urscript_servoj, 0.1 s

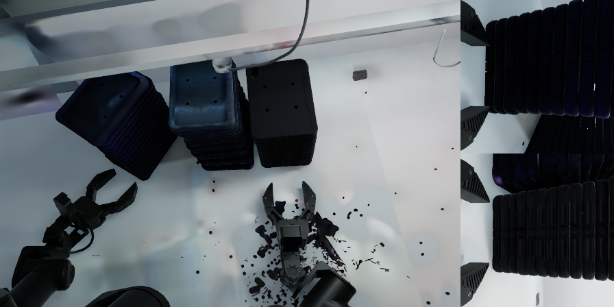R joints -14 -16 71 -89 -24 -4 -43, 426 122 24, 89 39 -23, 40 -91 0, 82. L joints 51 54 8 -69 68 -43 -36, 277 580 14, 93 -15 -33, -16 -99 1, 82. Camera 135 55 960, 31 25 -92, 39 -92 -12
servoj([-0.2526, -0.2722, 1.2367, -1.5589, -0.4110, -0.0690, -0.7541]) # right
rq_move(61) # right
servoj([0.8946, 0.9407, 0.1333, -1.1974, 1.1921, -0.7478, -0.6204]) # left
rq_move(61) # left

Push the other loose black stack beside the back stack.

rq_move(63) # right
servoj([0.8582, 1.0389, 0.1433, -1.0662, 1.2358, -0.6534, -0.7829]) # left
rq_move(65) # left
